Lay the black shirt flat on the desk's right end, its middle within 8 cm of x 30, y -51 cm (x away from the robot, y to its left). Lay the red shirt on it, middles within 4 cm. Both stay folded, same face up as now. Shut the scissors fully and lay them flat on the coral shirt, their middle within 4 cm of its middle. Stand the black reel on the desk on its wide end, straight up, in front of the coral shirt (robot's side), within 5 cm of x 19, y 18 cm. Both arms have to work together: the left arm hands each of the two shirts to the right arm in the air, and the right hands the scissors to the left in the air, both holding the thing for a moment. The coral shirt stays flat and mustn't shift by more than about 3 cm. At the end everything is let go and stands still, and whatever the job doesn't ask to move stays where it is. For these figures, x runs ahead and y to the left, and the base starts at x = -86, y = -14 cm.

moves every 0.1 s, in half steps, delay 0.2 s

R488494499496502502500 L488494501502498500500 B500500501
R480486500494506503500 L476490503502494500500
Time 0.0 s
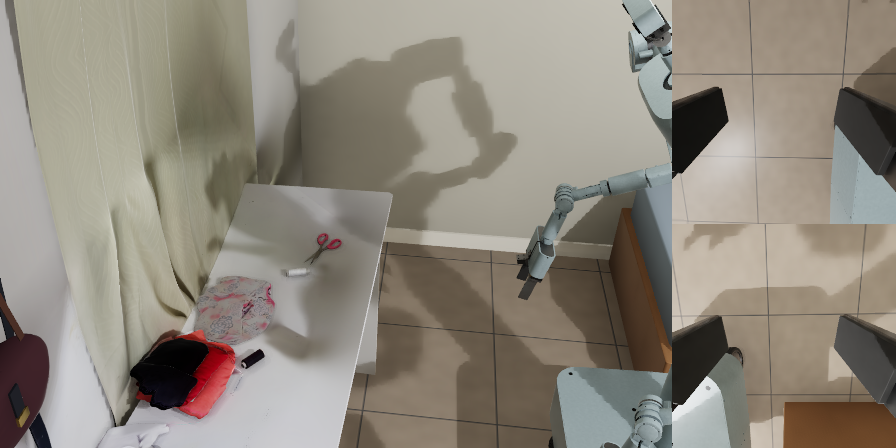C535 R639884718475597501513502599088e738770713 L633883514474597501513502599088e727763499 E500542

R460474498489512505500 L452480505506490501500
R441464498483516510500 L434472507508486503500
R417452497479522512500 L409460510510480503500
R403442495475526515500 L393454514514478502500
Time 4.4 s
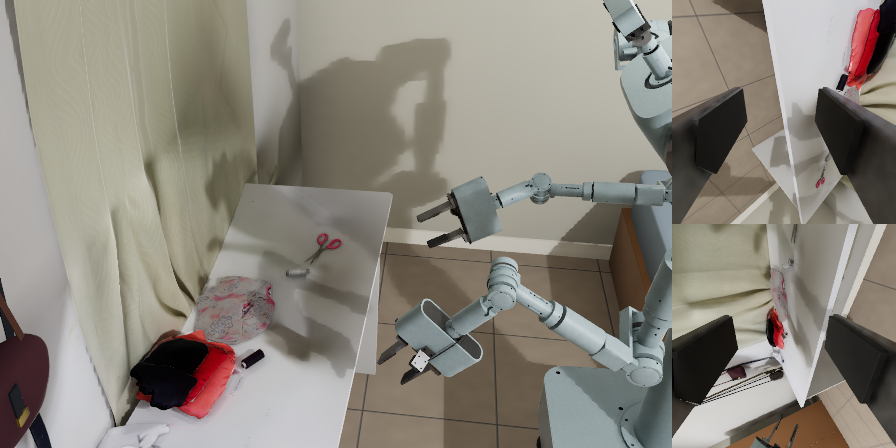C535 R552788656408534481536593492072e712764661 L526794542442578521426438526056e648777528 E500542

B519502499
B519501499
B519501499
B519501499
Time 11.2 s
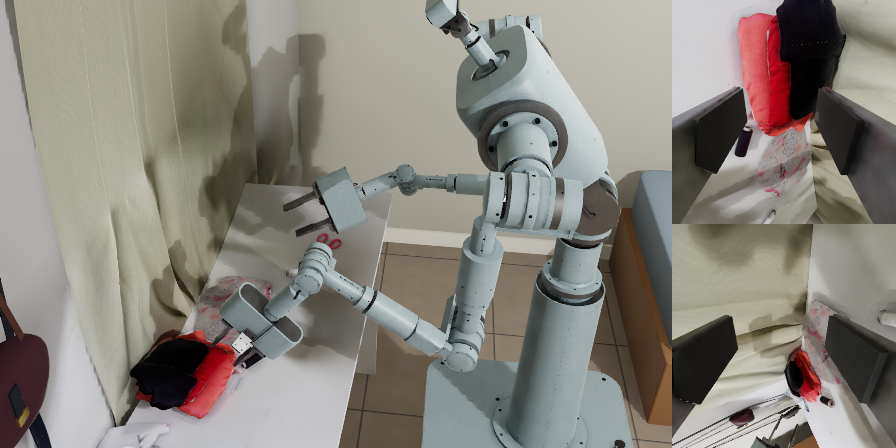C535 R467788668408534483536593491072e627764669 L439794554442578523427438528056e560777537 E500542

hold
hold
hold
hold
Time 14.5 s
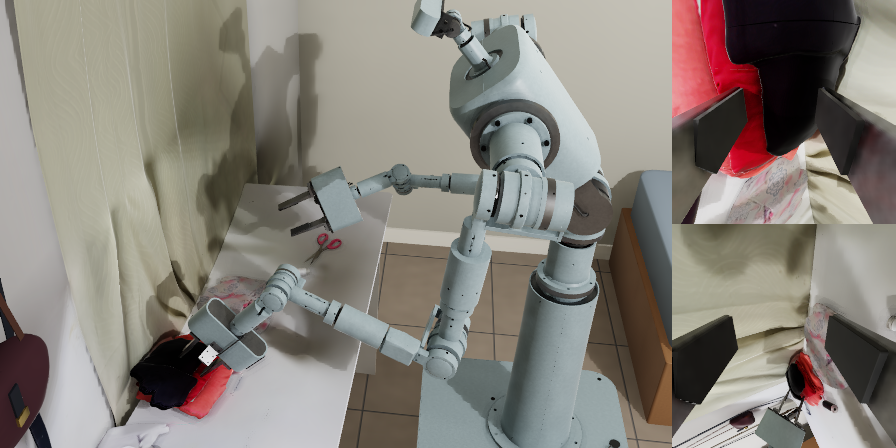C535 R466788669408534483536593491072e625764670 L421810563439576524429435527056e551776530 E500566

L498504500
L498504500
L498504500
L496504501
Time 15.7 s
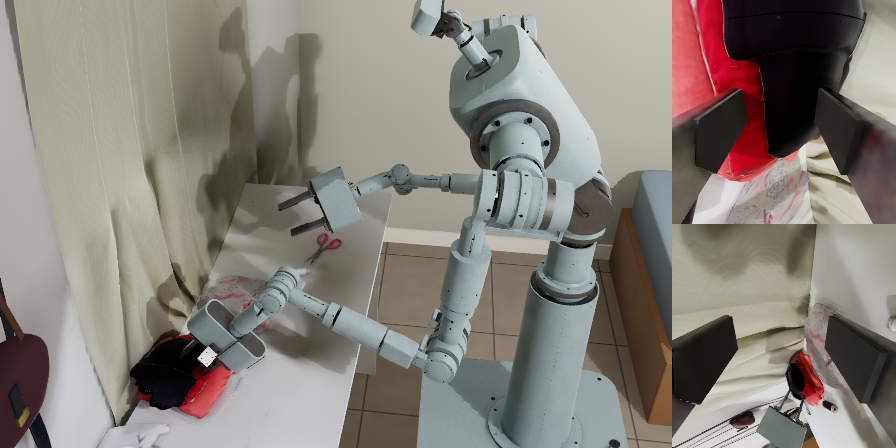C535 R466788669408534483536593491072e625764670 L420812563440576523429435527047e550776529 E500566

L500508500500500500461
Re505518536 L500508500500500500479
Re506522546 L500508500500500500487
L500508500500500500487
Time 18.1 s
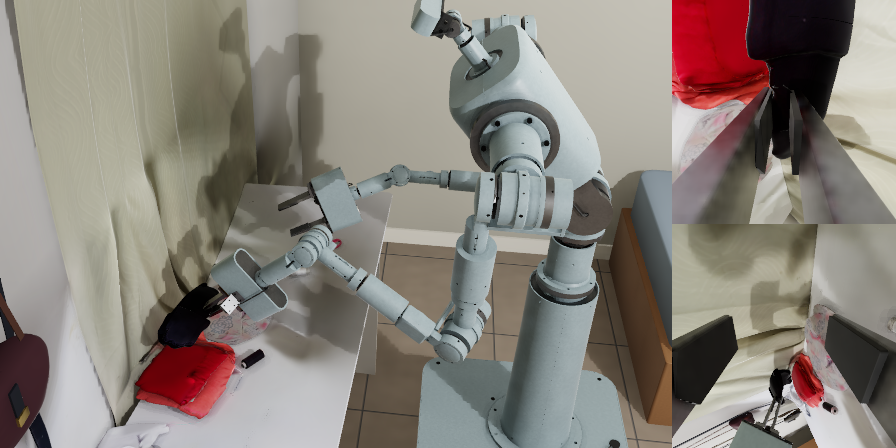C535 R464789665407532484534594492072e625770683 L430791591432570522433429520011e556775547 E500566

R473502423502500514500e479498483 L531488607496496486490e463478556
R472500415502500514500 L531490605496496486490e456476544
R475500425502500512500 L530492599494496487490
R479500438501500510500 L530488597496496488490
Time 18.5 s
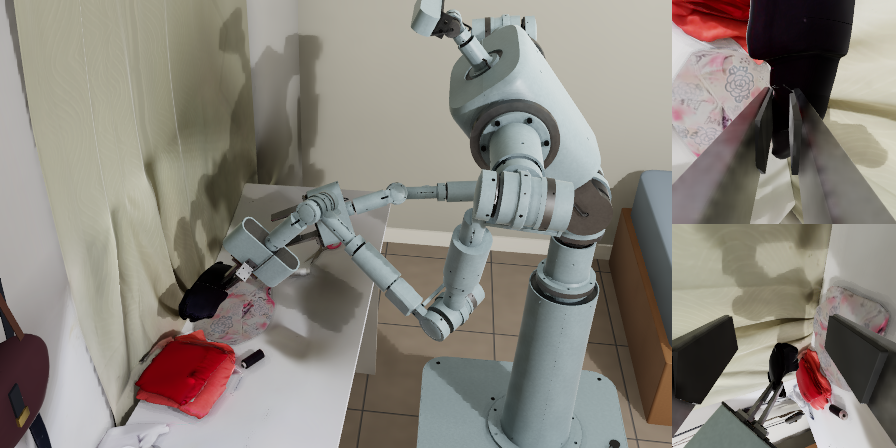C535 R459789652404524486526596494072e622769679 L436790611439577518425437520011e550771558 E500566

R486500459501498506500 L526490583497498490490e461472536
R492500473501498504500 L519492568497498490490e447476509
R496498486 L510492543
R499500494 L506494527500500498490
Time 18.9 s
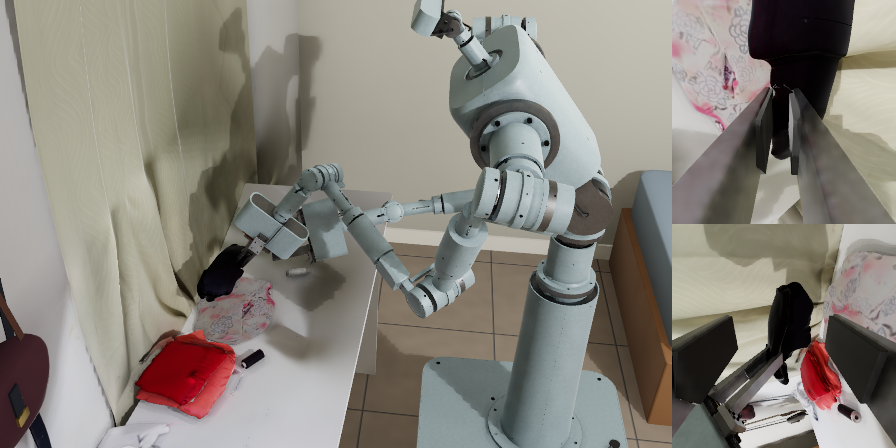C535 R456788643403520486520598495072e619768674 L442789628446583514419444520011e544766566 E500566

L504498514e477494491
L501498504e478498485
L496498499
hold
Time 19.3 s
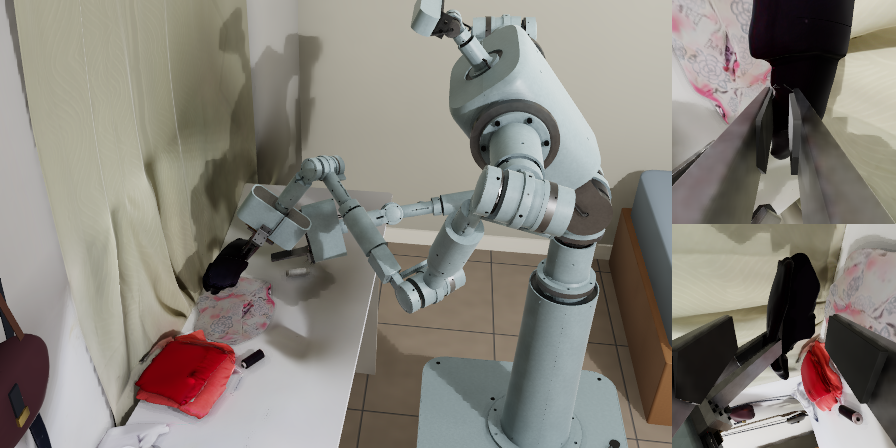C535 R456789642403520486521598495072e618768674 L443788631447584514419445520011e539764566 E500566

hold
hold
hold
hold
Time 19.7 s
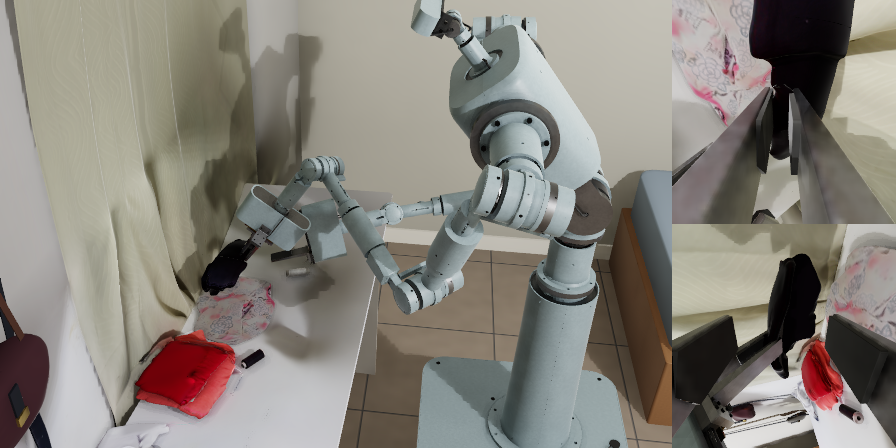C535 R456789642403519485520598495072e618768674 L443788631447584514419445520010e538764565 E500566

hold
R490502499500500500481
R477504497500500500481
R463506495500500500492
R455506496
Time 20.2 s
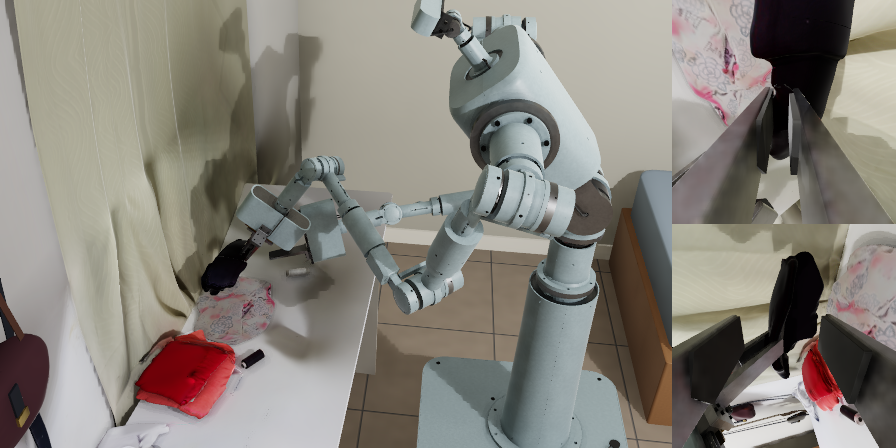C535 R454789642403519485520598496055e615769674 L443788632447584514419445520010e538764565 E500566

R455506494
R455506494
R465502495
R475500497
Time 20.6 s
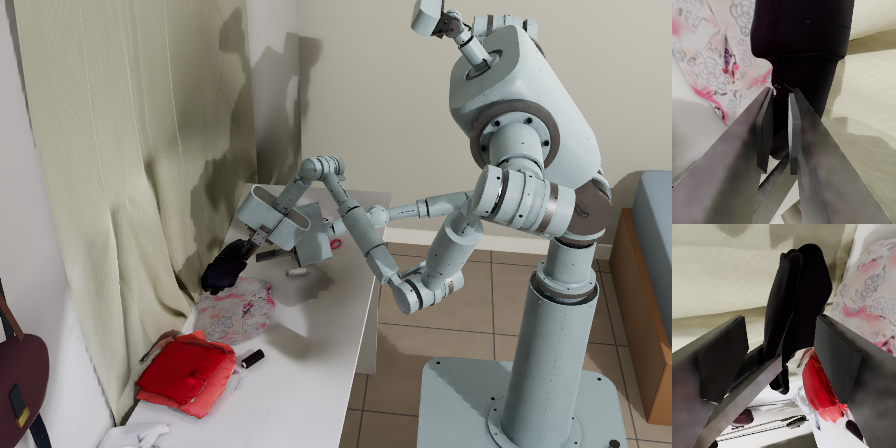C535 R445791641403519485520598496053e608769674 L443788632447584514419445520010e538764565 E500566

R488502500500500500460
R496500501500500500460
R500500500500500500464
R500500500500500500482
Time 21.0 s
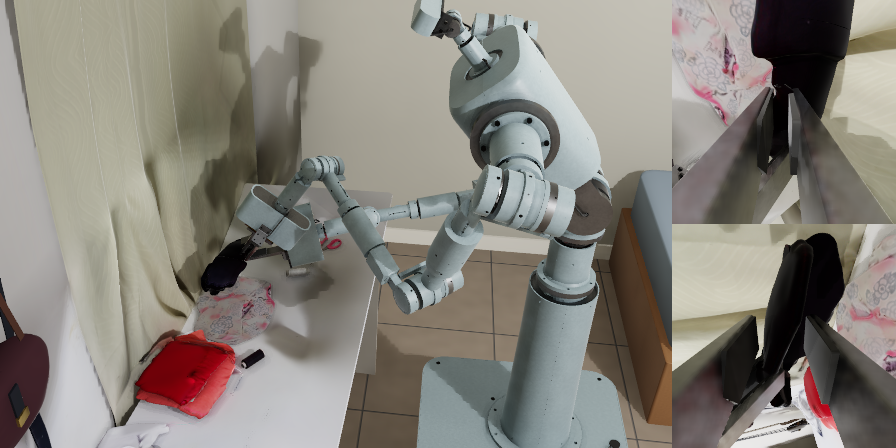C535 R442791640403519485520598496019e603769674 L443788632447584514419446520010e538764565 E500566

R500500500500500500488
R500500500500500500488
R500502500500500500488
hold
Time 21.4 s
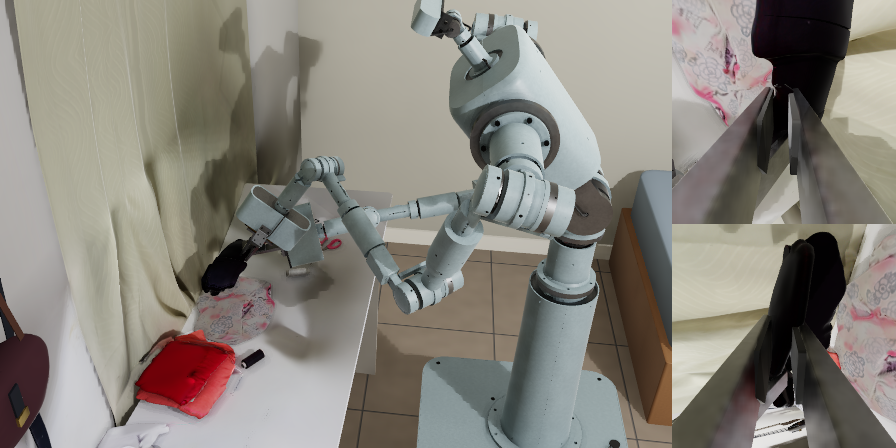C535 R442791640403519485520598495013e603769674 L443789631447584514418446520010e538764565 E500566

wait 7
L500500498500500500536
L500500500500500500536
L500500500500500500523
hold
hold
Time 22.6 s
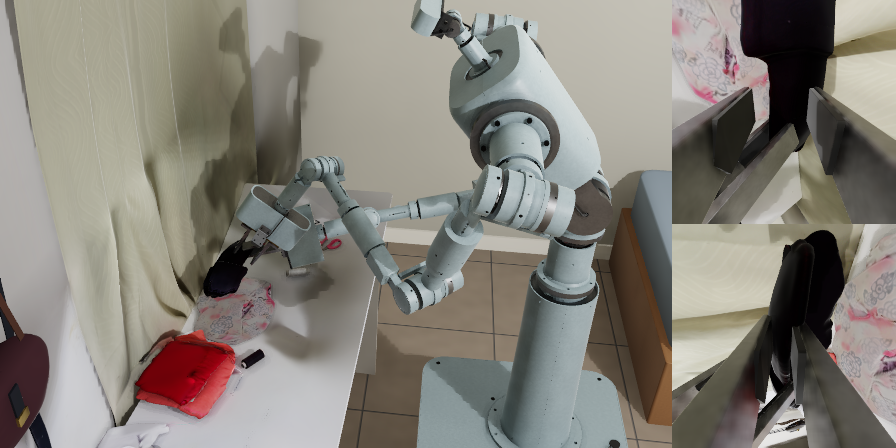C535 R442792640403520485520598496013e603769674 L443788631447584514419445520045e538764565 E500566

hold
hold
hold
hold
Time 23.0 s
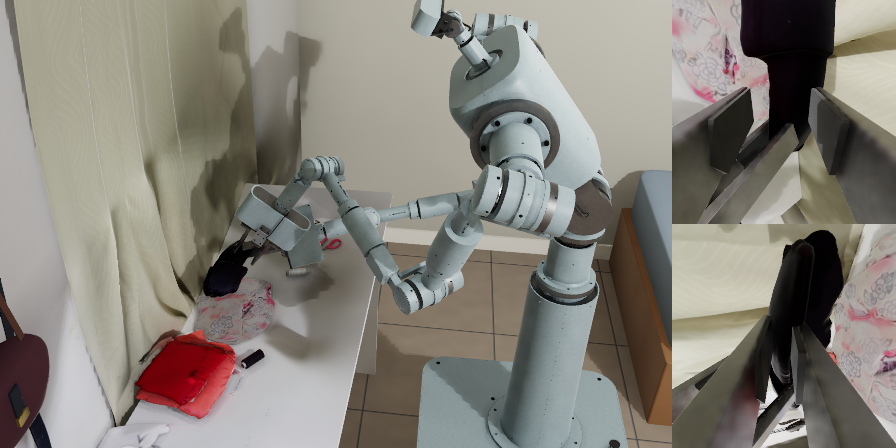C535 R442792640403520485520598496013e603769674 L443788631447584514419445520045e538764565 E500566

L508488499
L516476496
L520468487e474500471
L521466479e464502457
R500500516 L503486451499502504500
R500500532 L493508432501504504500
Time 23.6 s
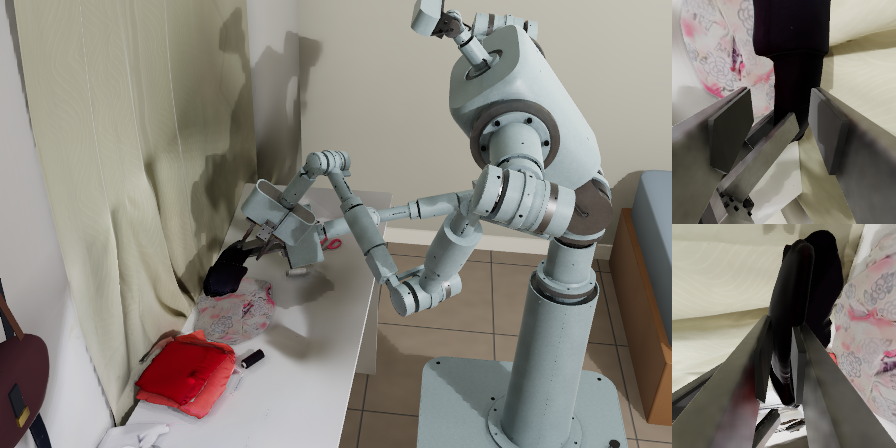C535 R442791640403520485520598496013e603770675 L447782629447584514419446520045e536765560 E500566

R500502561499500496490 L486528411501504504500e494526398
R499504583499498494490 L480534400501504504500e496524383
R500502603499498494490e500532589 L477536392499506504500
R502504613499500494490 L477538394501504504500
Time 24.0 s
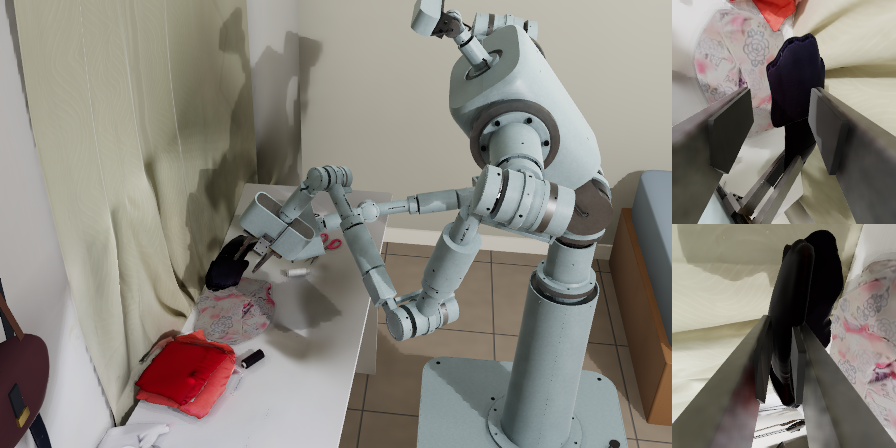C535 R442792651404522484523597495013e604773683 L444786612445582516421443523045e535769543 E500566

R500504615499500496490 L479538394501504504500
R500504613499498494490 L481538394501504504500
R500504615501498494490 L479538394501504504500e541510418
R500502617501500494490 L479538394501504504500e544506423
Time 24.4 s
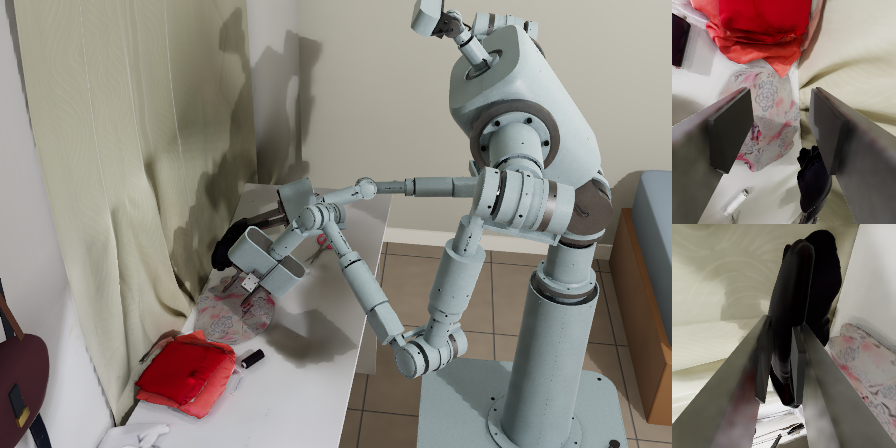C535 R442793675405527483528596493013e604778703 L440793591443580520424440525045e540773523 E500566

R500504617499500494490 L481538394501504504500
R500502615499500494490 L481538394500504502500
R500504615501498494490e495490598 L480538402500504502500
R500504615501498494490 L479534410499504504500
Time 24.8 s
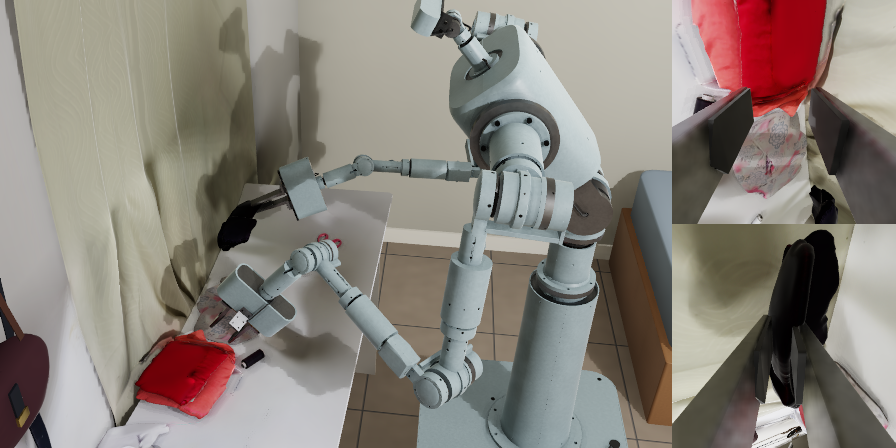C535 R442794701407532482533594493013e602778727 L434801568441577524428437527045e547772504 E500566

R500504619499500494490 L481532438e522494467
R500504617499500492490 L482532460e512498488
R500504617501500492490 L484526486
R500502617501500494490 L486522498
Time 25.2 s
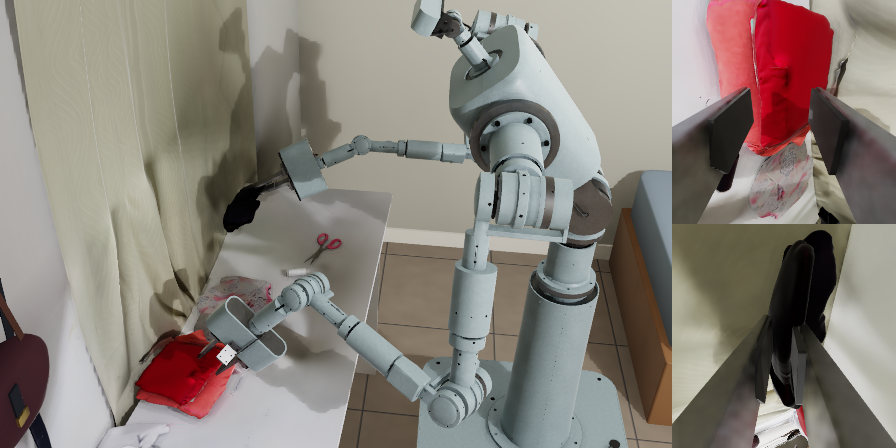C535 R442795725409536481538592492013e602774748 L430807556440576524429435528045e550771496 E500566

R501506607499500494490 L492512503
R502508599499500494490 L498504500
R504518576499498494490 L498500500
R504528558e497494510
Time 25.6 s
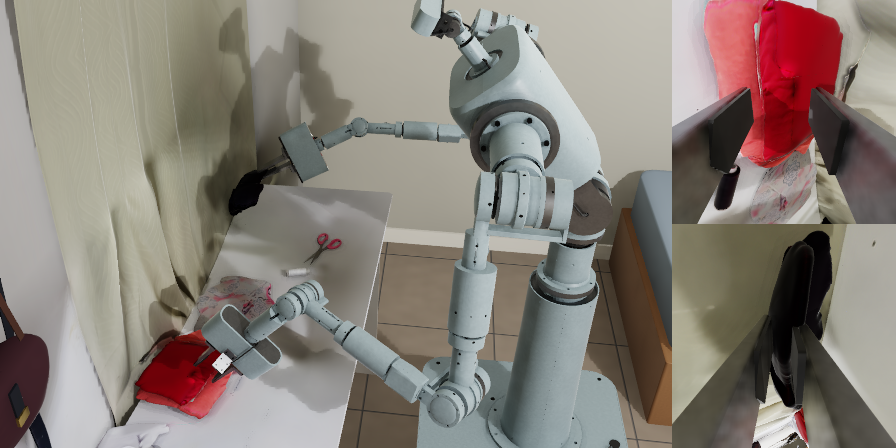C535 R443797746411540480542590491013e601769761 L429810556440577524429436528045e550771496 E500566

R507542537499500496490e501506490
R509548523497502494490
R519542509499500494490
R529532502499500494490
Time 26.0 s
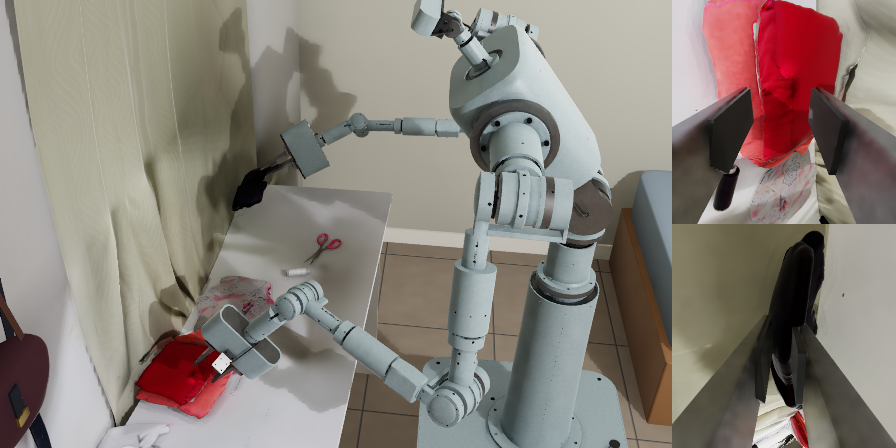C535 R444804753412543480545589491013e602767764 L429810556440577524429436529045e550771496 E500566

R536524497
R540516495499500496490
R541518492
R537518493499500496490
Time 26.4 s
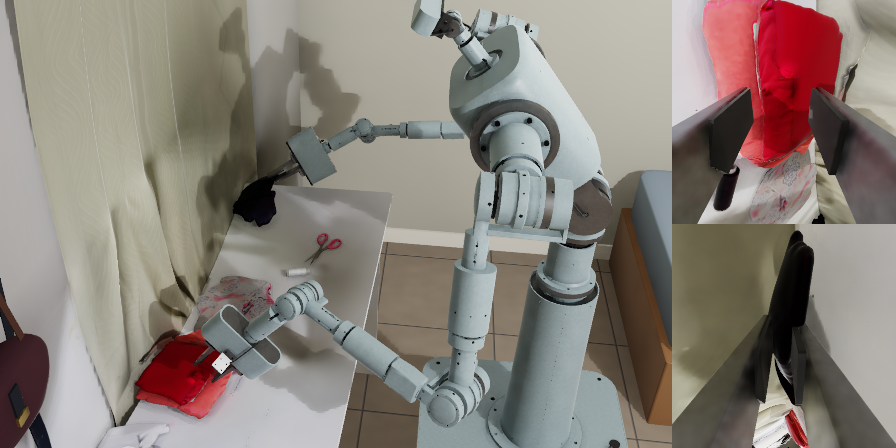C535 R451809752413545479548587490013e606767764 L429810556440577524429436529045e550771496 E500566

R537526491
R533526493499500496490e527504488
R527534494
R518534496499500496490
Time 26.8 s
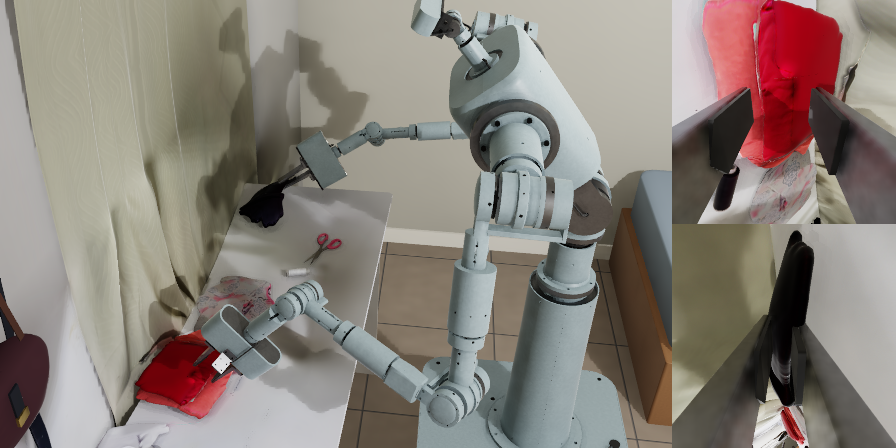C535 R459814751414547479550586489013e612767763 L429810556440577524429436529045e550771496 E500566

R510530499499500494490
R502522500499500494490
R498512500
hold
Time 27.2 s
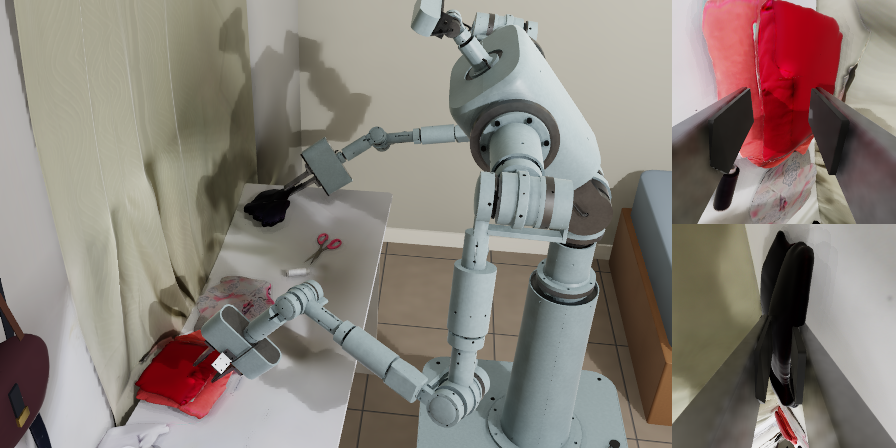C535 R460819751416550479553584489013e614767762 L429810556440577524429436529045e550771496 E500566

hold
hold
R502500500500500500533 L491510505
R502500500500500500533 L481524511502500502500
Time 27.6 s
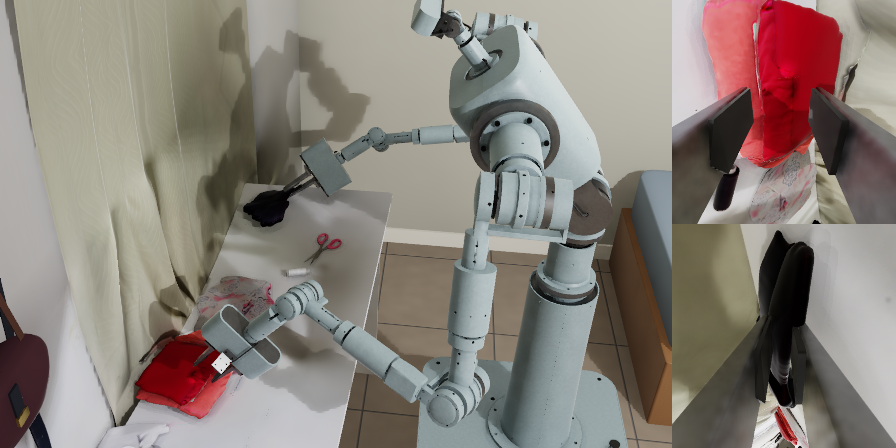C535 R460819751416550479553584489018e613767762 L428810556440577524429436528045e550771497 E500566

R500500500500500500521 L479526511
L483524508
R513498504 L489512506
R525498507 L496502501
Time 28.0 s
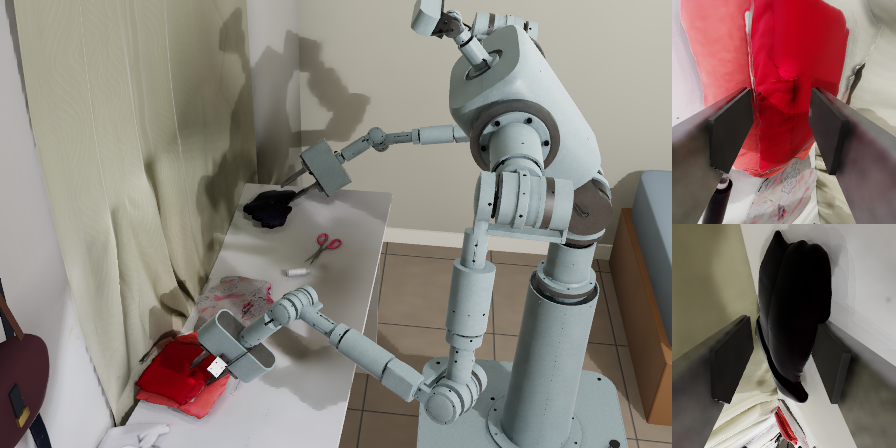C535 R460819751416550479553584489045e614767762 L425814558440576524429435528045e549771498 E500566

R542498508
R550494511
R542496510
R527500508
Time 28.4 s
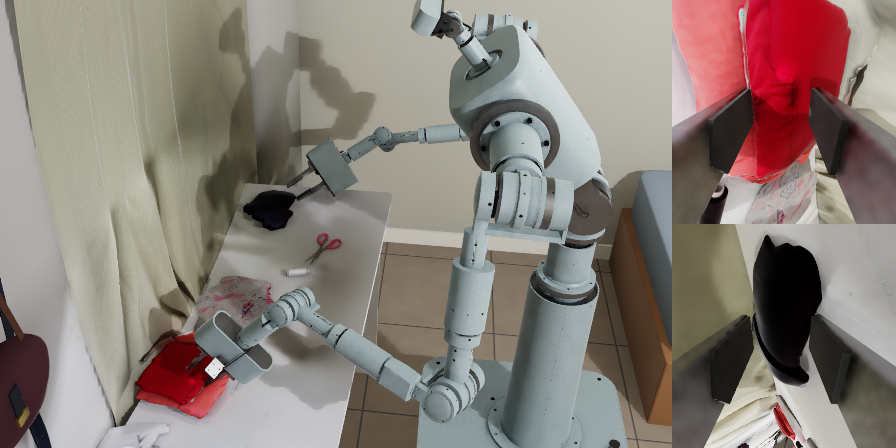C535 R469819752416550479553584488045e620765764 L424815558440576524429435528045e548771499 E500566

R513500504
R504500501
hold
hold
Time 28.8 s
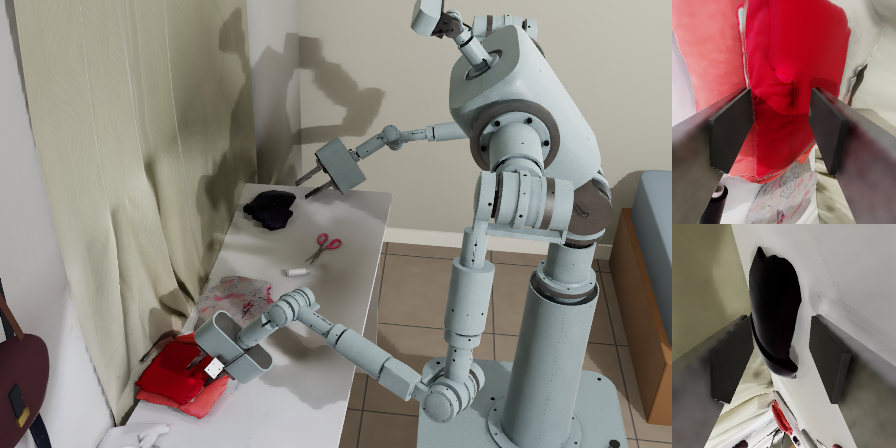C535 R471819753416550479553584488045e623764765 L424815558440576524429435528045e548771499 E500566

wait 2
L500502500
L498504500
L498504500
L498504500
L498504500
L498504500
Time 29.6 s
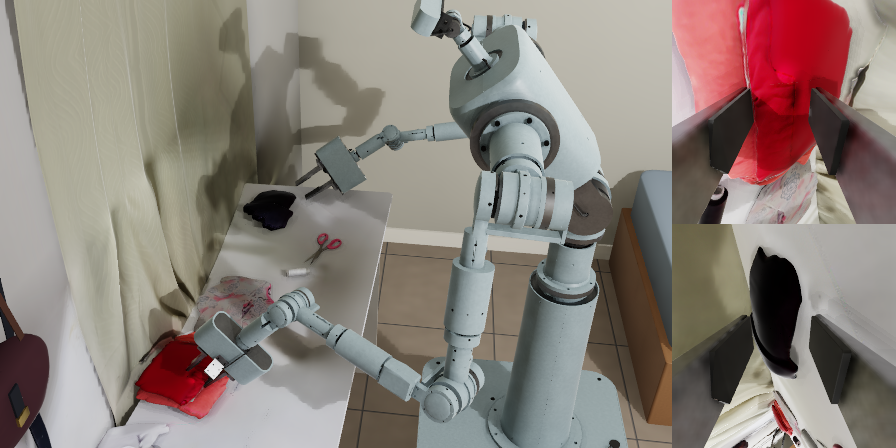C535 R471819753416550479553584488045e623764765 L424815558440576524429435528045e548771499 E500566

L498504500
L498504500
L498504500
L496504503
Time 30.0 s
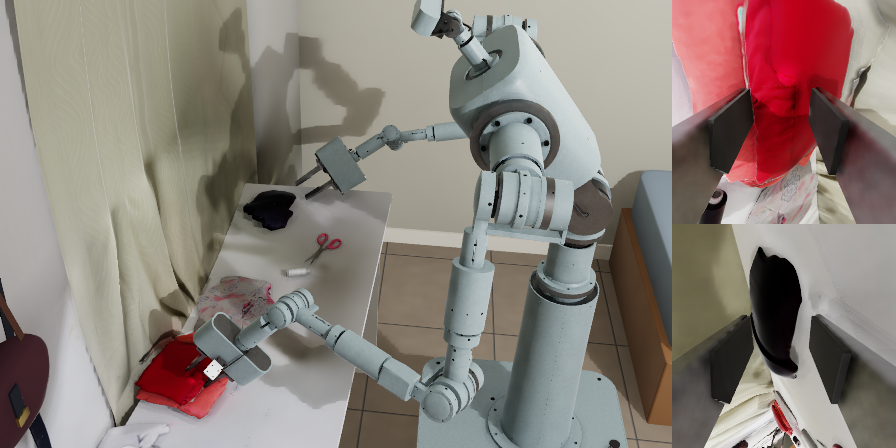C535 R471819753416550479553584488045e623764765 L423816558440576524429435528045e548771499 E500566

L496504503
L500500500
L500500500
hold
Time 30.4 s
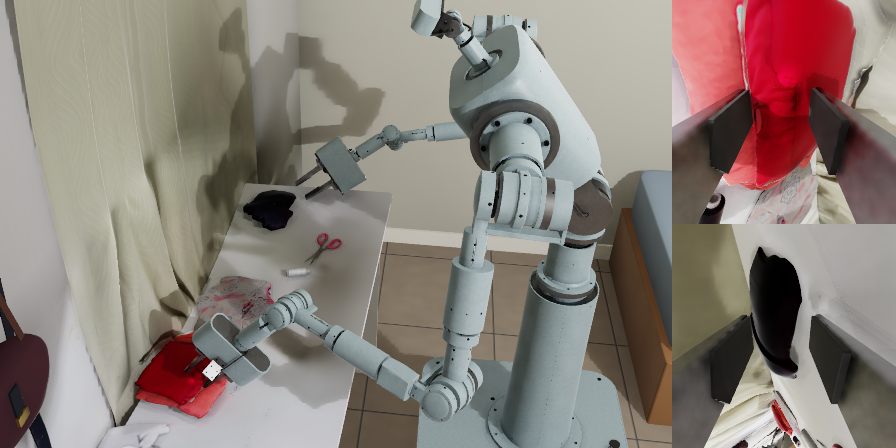C535 R471819753416550479553584488045e623764765 L423817559440576524429435528045e547771500 E500566

hold
L500504500500500500460
L500506500500500500460
L500508500500500500472
L500508500500500500490
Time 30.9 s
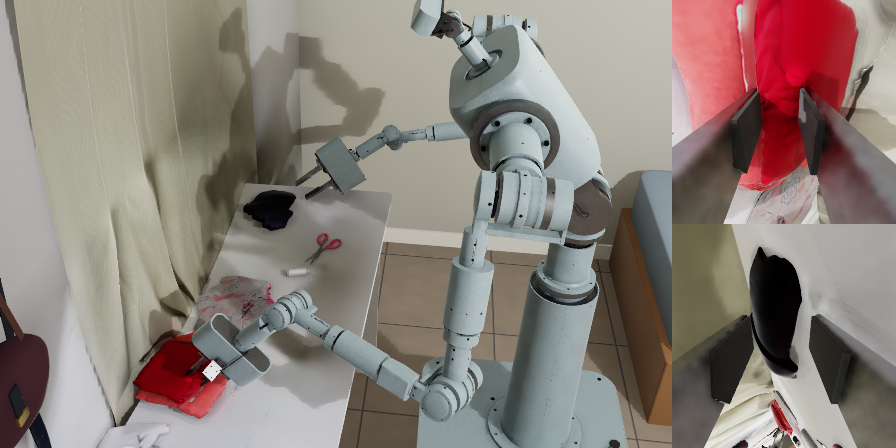C535 R471819753416550479553584488045e623764765 L423817559439576524429435528010e547771500 E500566

L500508500500500500492
L500508500500500500492
R504486499 L500504500500500500492
R506470501
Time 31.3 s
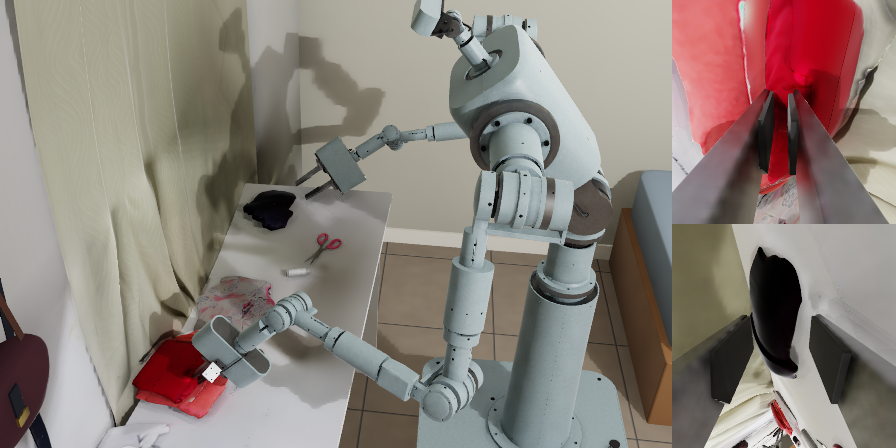C535 R471819753416550479553584488045e624763765 L422818559439575525430434528009e548772500 E500566

R508452497 L500500500503500508492
R509442491 L500498500506500515492
R502448457503500506525 L502496498510500527492
R494460426503500508525 L502492498515500534492
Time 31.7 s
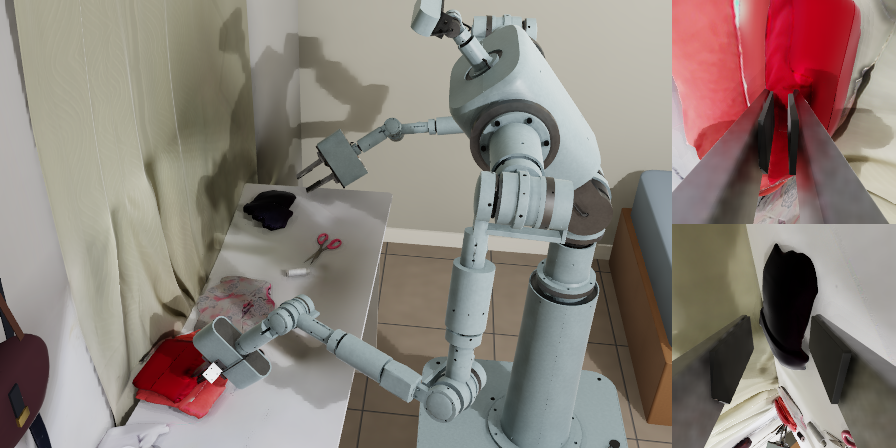C535 R473808751415549480552585488053e626763765 L422818560433569527436427526009e554773500 E500566

R488474401501500508510 L508482497512500529492
R483480393501500510500 L506464497509498521492e552510513
R482482389501500510500 L504450499505498509492
R482482389501500510500e494544386 L502444500
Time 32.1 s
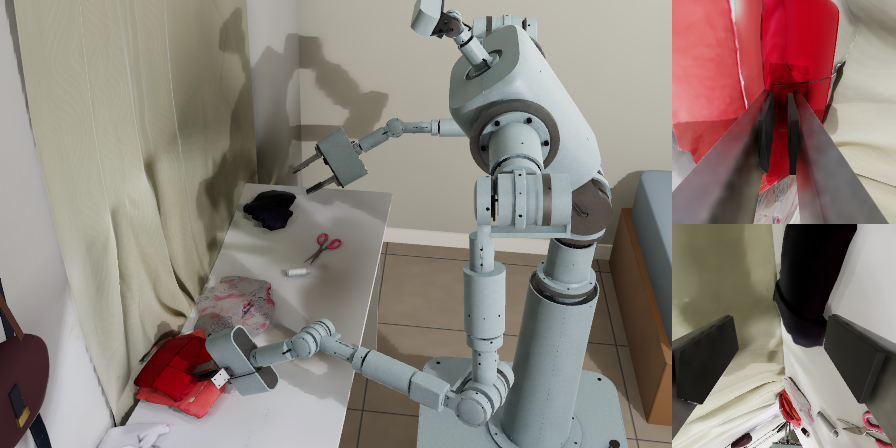C535 R471803735413545481548587490070e627767756 L422814560422553532450415520009e563775500 E500566

R482482387501502510500e493540380 L501432508497500494492
R482484387499502510500 L502426514495500491492
R482482387499500510500 L506438546497500490492
R482484389501500510500e494516384 L514460569496498488492
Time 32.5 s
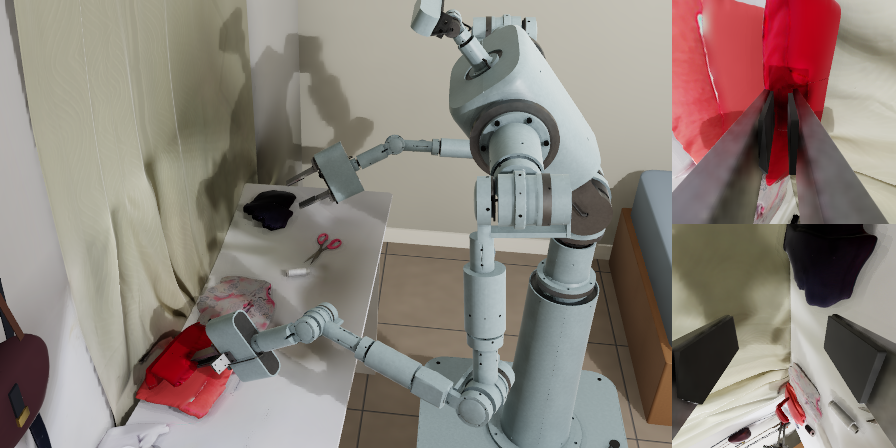C535 R466799709409538482540591491070e625775731 L424800561424558529446419521009e561776504 E500566

R482482387501500510500e493508380 L521474594498496486492e474516603
R484484387499502508500 L525478606498494486492e478514620
R485484389501502510500 L528480611498496488492
R482484387501500510500 L527482609496496488492
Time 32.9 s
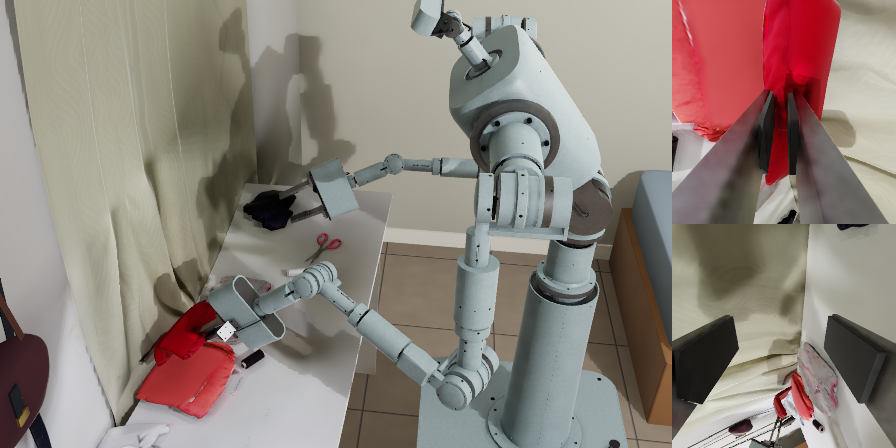C535 R463795689407532483534594493070e624776711 L428796576429566525437425522009e555777517 E500566

R482484387499500508500 L525482610496494486492
R485482389499500508500 L526480612496496486492
R485484391501500510500 L525480610496496486492
R483484393501502510500 L525482610498496486492e449472570
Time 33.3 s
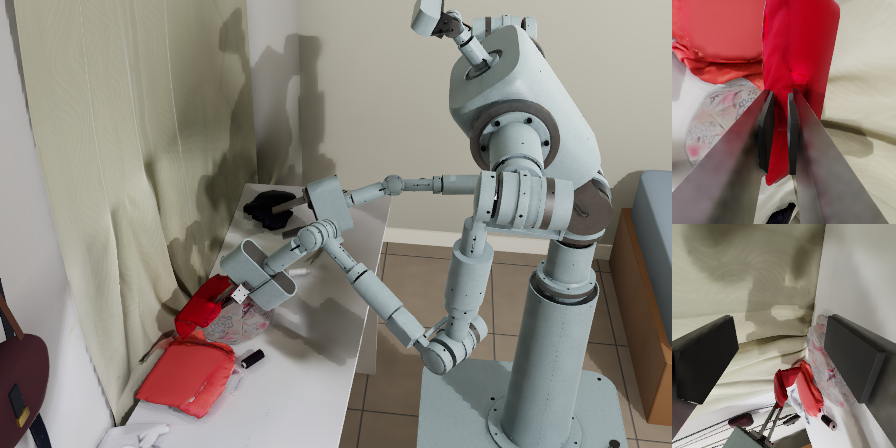C535 R460792666405526484527596494070e622774692 L434792598435574520430432522009e549775538 E500566

R485488409501500506500 L525482608498496488492e443468558
R489488423501500504500 L524482600494496489492
R493490448 L520484584497496490492
R495494464498500502500 L516484572499498492492e455468537
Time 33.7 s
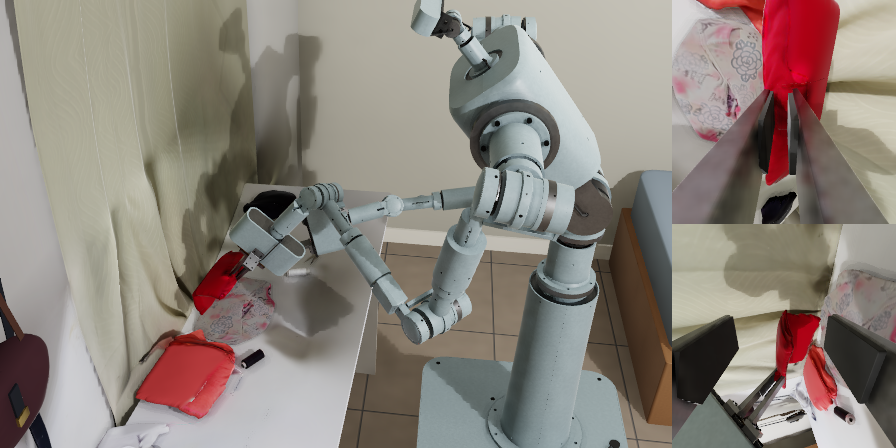C535 R457789647403521485522598496070e619770679 L440790619443581515422441521009e540770553 E500566

R498498482 L511490549499498494492e450474507
R499500496 L504492530497500496492
L502496514
L501498504e487496496
